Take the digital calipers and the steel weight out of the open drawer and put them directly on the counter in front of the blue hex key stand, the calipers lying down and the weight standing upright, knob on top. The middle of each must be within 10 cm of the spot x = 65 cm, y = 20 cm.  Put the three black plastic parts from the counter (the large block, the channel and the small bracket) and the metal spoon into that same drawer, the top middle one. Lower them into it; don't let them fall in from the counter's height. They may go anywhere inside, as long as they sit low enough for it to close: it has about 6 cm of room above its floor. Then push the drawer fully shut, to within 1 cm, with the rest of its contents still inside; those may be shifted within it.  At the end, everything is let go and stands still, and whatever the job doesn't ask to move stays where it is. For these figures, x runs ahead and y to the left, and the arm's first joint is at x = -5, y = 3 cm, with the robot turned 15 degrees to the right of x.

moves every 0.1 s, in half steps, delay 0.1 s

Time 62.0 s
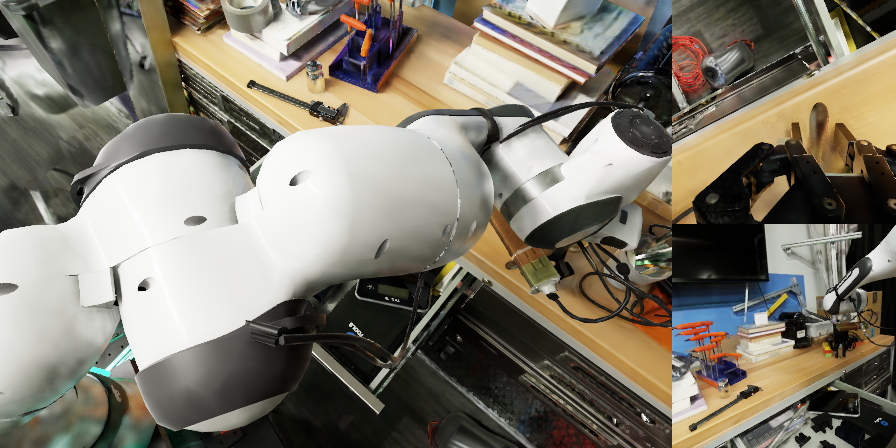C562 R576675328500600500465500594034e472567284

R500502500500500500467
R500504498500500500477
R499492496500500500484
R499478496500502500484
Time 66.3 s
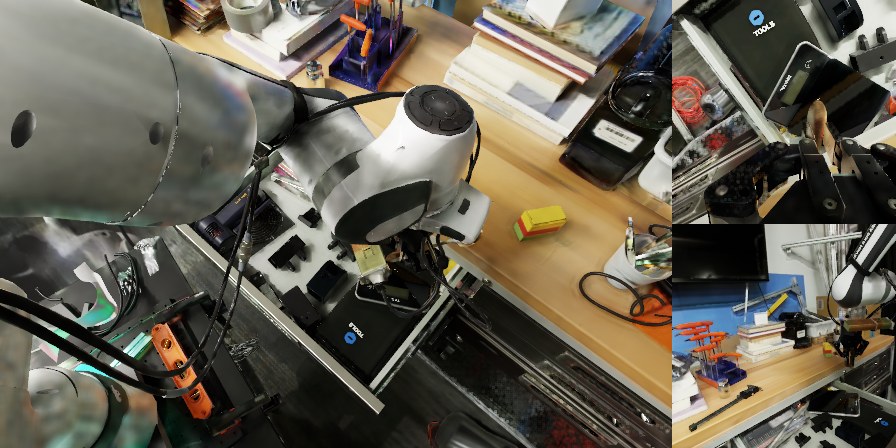C562 R520665325503600501474500596017e433533278

R383576396501508496490
R393586398501506496490
R421602417
R443614437
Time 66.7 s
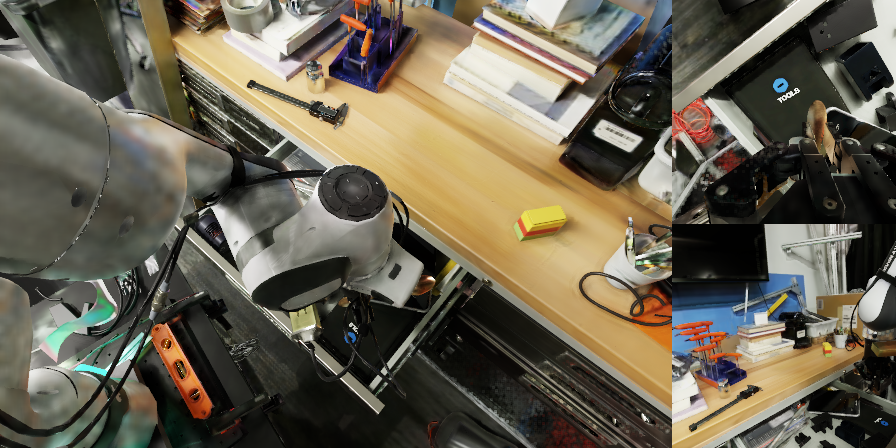C562 R501677310503600501478500598017e426530275

R473616464
R495620485
R510608500
R514598512
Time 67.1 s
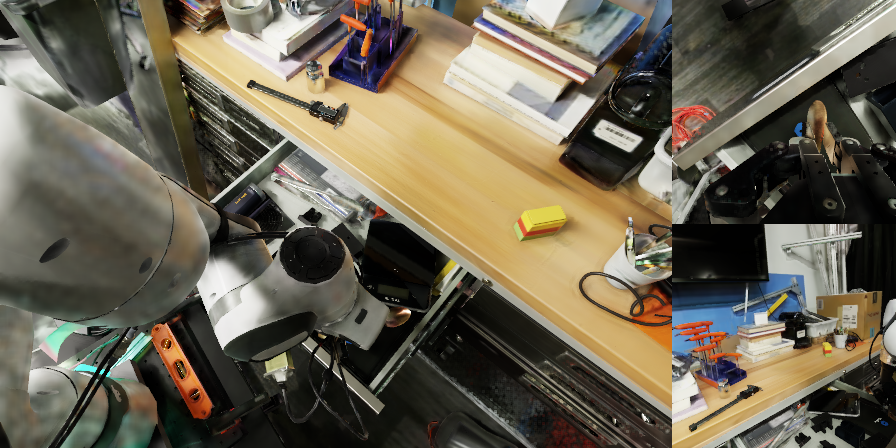C562 R494692302505600501478500598017e434533276

R520576519
R524558520
R526538519
R526524518
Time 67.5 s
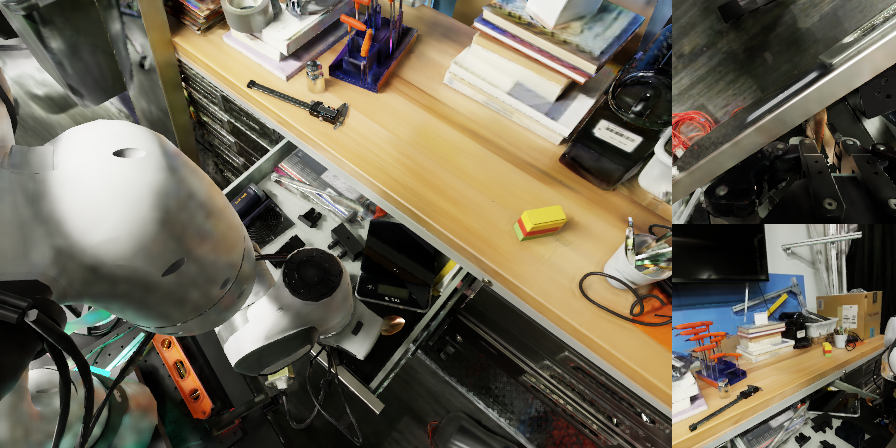C562 R493702302504600501478499598017e445539279

R525514516
R523510514
R523510514
R518510511
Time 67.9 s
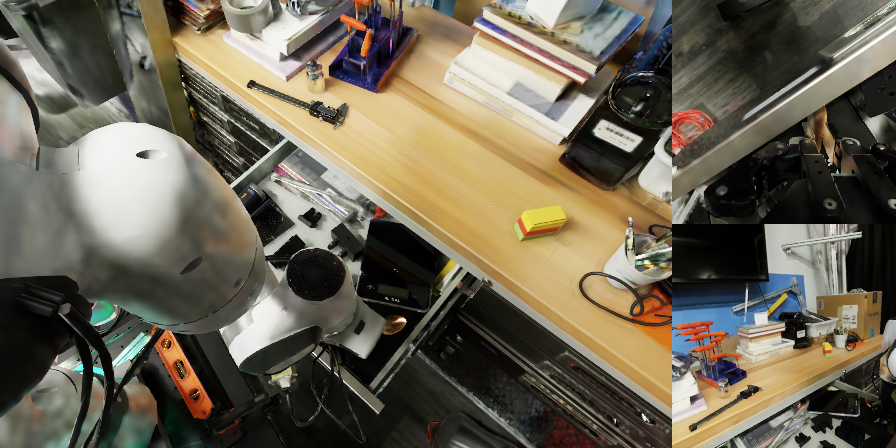C562 R494703302504600501478500598017e447540280

R512510508
R507506503
R502502502
hold
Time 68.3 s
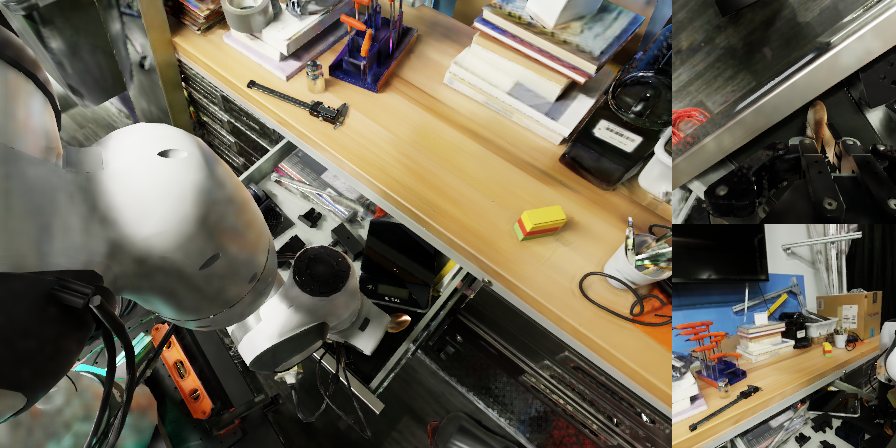C562 R496705304505600501479500598017e449542281

hold
R498496498
R498496498
R498496498
R498496498
R498496498
R498496498
R498496498
R498496498500500500516
R498498498500500500516
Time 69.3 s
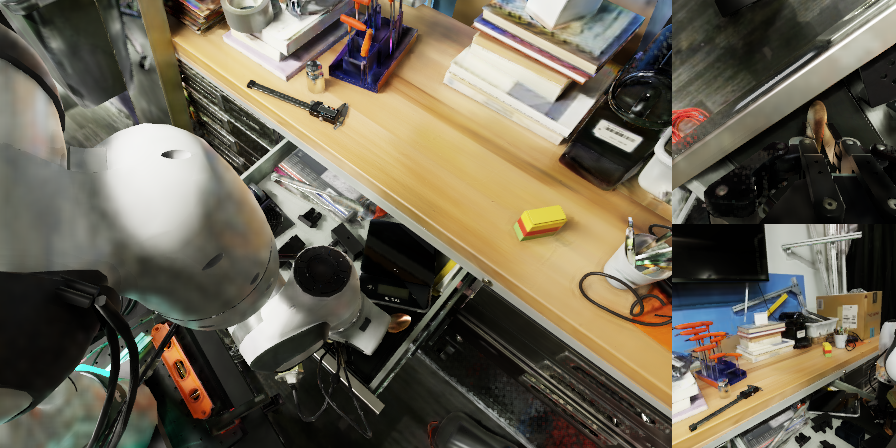C562 R496705304505600501479500598017e449542281

R498498498500500500516
R498498498500500500508
R496478499
R496460499
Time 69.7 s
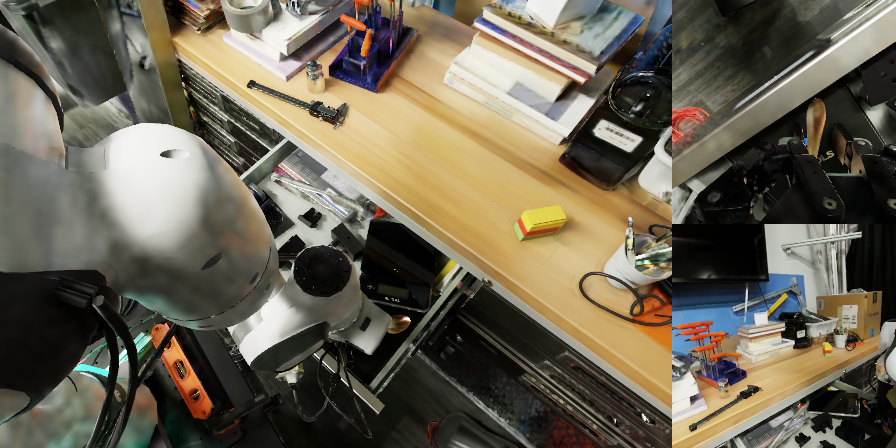C562 R496705304505600501479500598032e448541280

R493416493
R486382488
R472384469498482500468
R456402451498462498468
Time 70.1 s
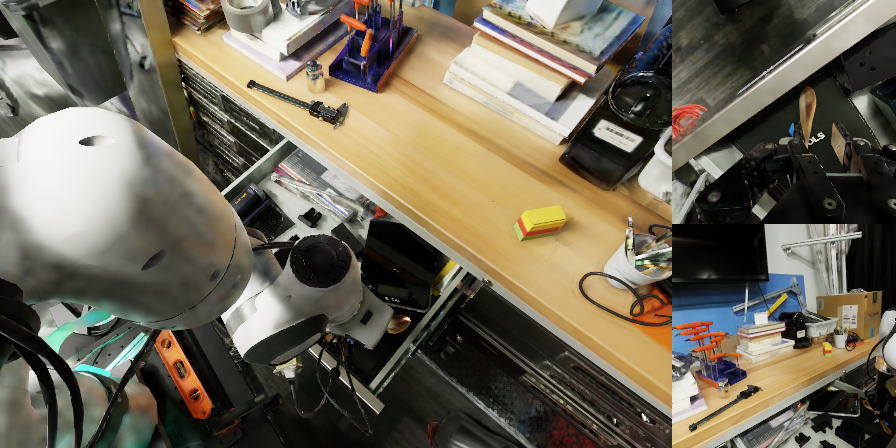C562 R497695305506600502479499598030e440536277

R429440426500438498471
R411470409500420498481
R411494409502412498490
R417506416501408496500e444486484
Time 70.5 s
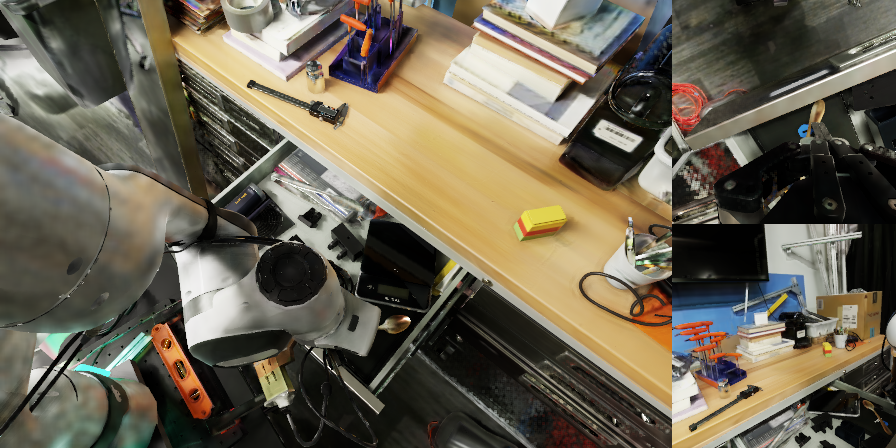C562 R490686296507600504455500590000e424530273

R434544433503424495500
R448580449503444495500
R470600471501462496500e643554565
R487616486497474496500e679574572
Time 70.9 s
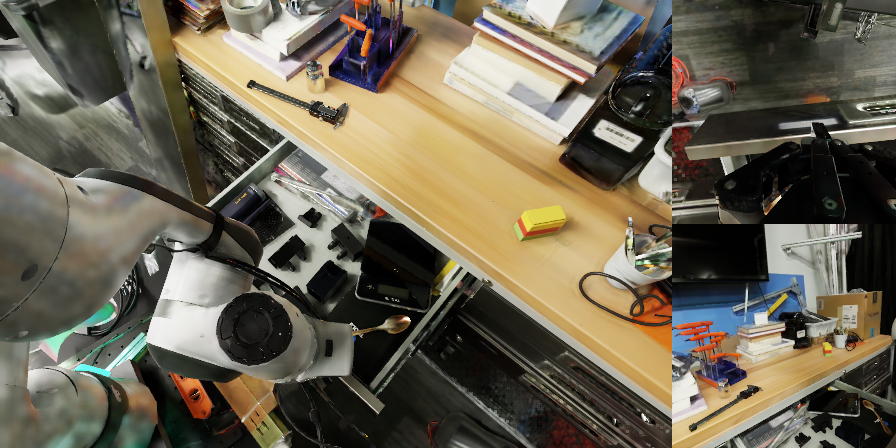C562 R482688288507599509432498573000e421529273

R503612506496482499500e676576570
R517602525496486501500e665574564
R524588542496490503500e641568555
R534570551496492503500
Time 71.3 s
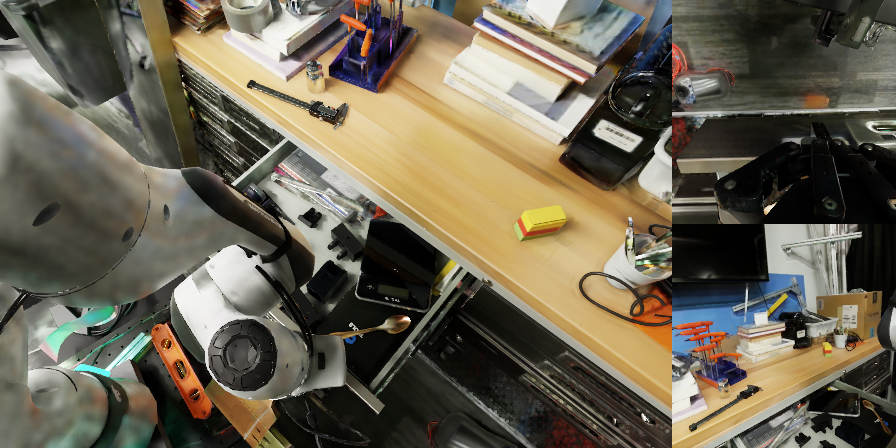C562 R482695286510599511427500569000e432533278

R553548565500494498500
R568530581505496493500
R589518603510498490500
R607514624514498487500
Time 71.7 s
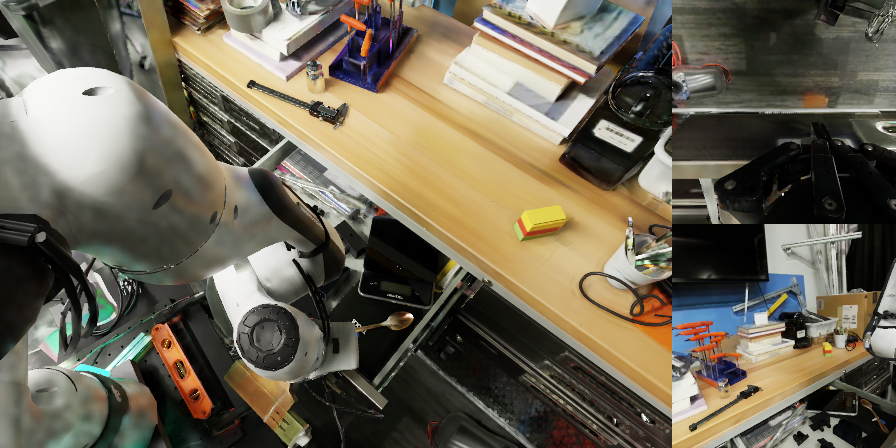C562 R487701293510599511426500567000e442538283

R618512636515498485500
R620514640517500484500
R618516636515500485500
R612520629516500487500
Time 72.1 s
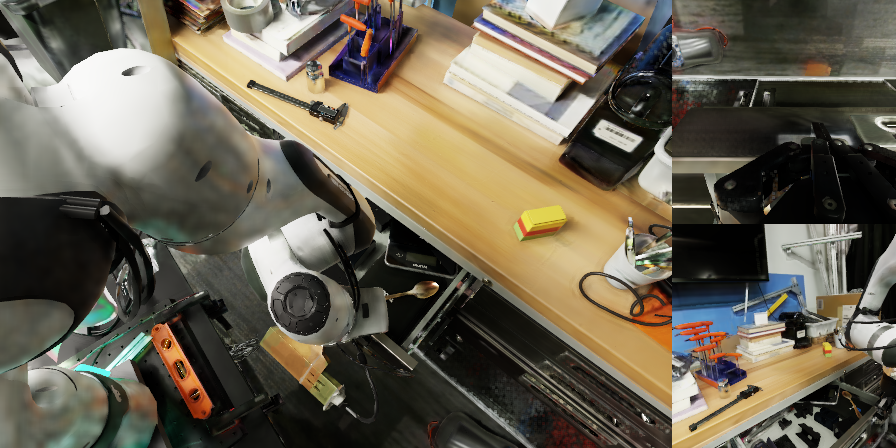C562 R502699310517597519425500567000e447542286

R607524624514500487500
R602528621514500489500
R597530614512500490500
R592532607512500490500e547566552
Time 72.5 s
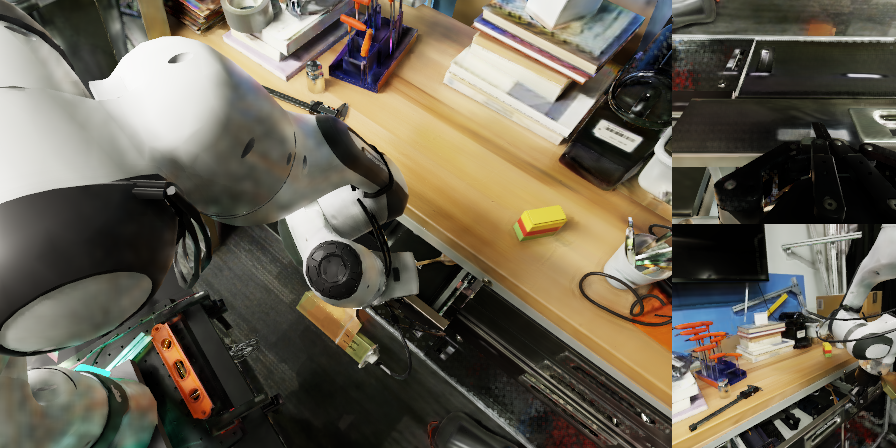C562 R517698327524593526425500567000e452547291

R581532595507500493500e543562547
R573530586
R561528574
R552528561
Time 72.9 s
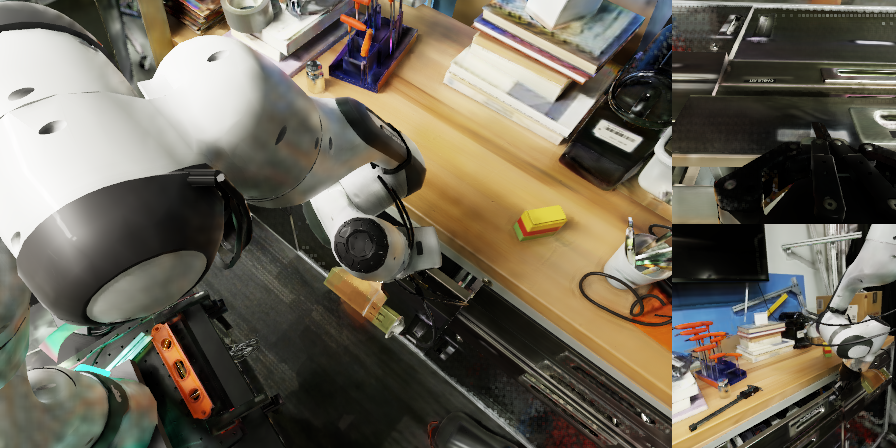C562 R528699340527591531424500565000e456553295

R537528546
R527526534
R519524523
R513524516
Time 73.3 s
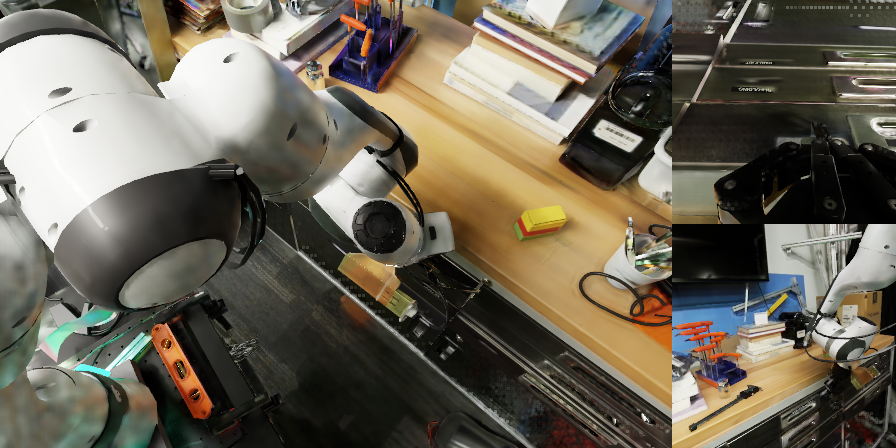C562 R533699346527591531424500566000e458556298

R510522510
R508522509
R506522509
R506522511
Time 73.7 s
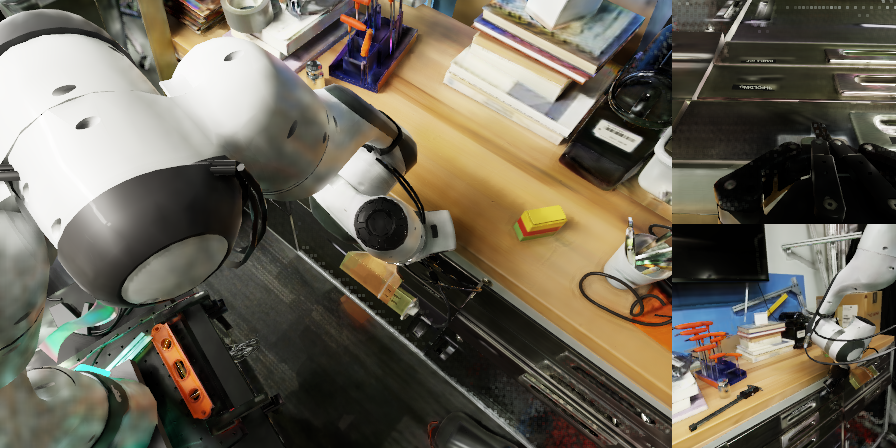C562 R534700346527591530425501566000e458556299

R504520509
R503516507
R503508504
hold
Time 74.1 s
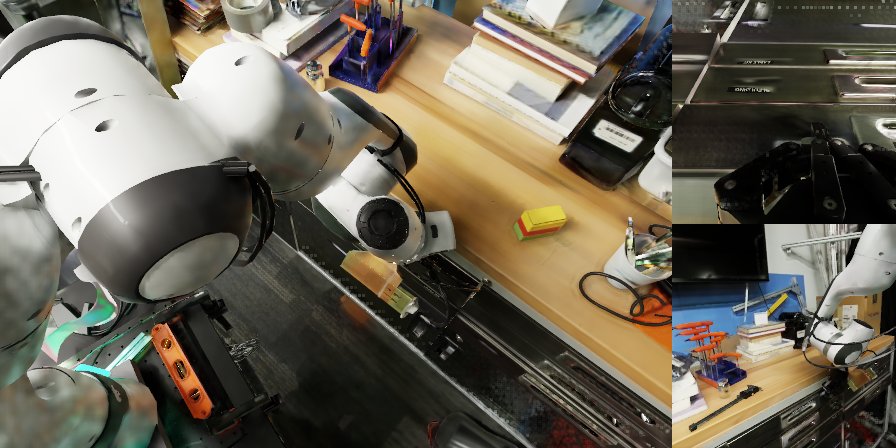C562 R534702347527591530425500566000e459558300

R502496498
R500496498
R498496498
R498496498
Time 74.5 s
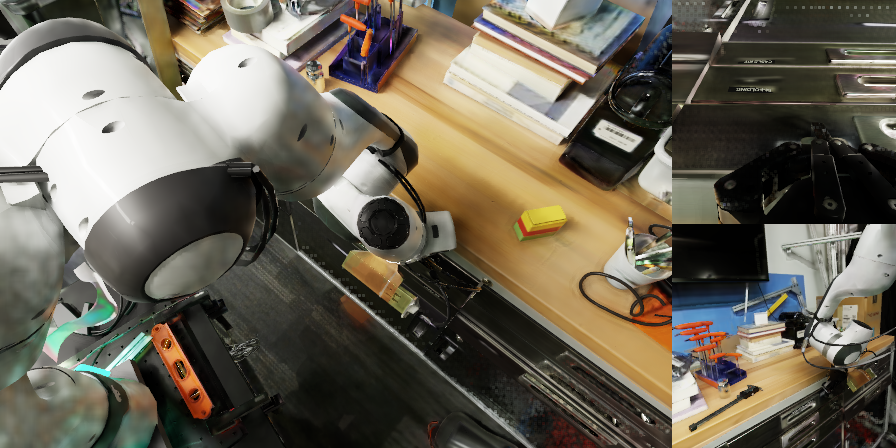C562 R535703347527591530425501567000e459559300

R498496498
R498496498
R498496498
R498496498
R498496498
R485492487
R475488474
R449470447498500502540
R427452426499498504540
R422434419495496507540
R422420423496494509540
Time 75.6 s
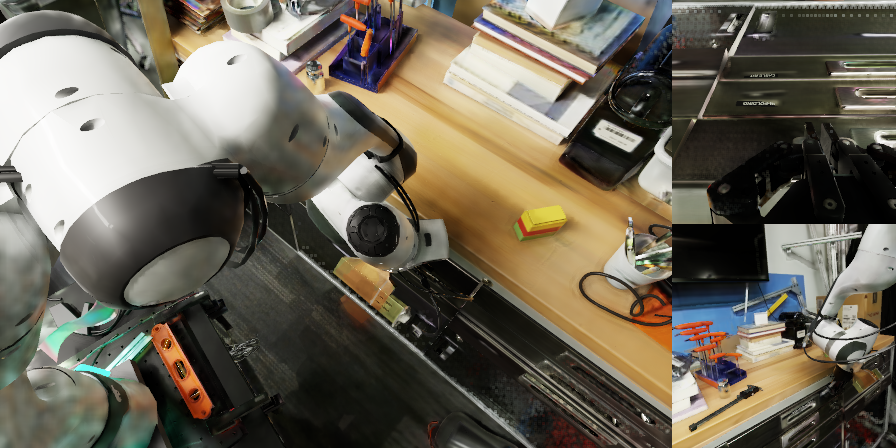C562 R531701341527592527427501568016e457555298

R432428444496494509540
R437444459498496511540
R446466476500496508540
R459484487501498508540
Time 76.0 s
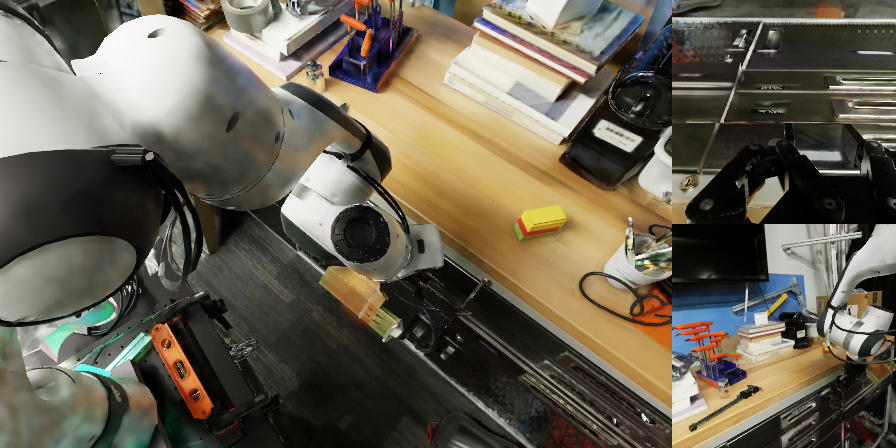C562 R525691332526593525426503567052e448546293

R468494494501498506531
R479500496501496506522
R483500497501496506513
R484500499503496506500
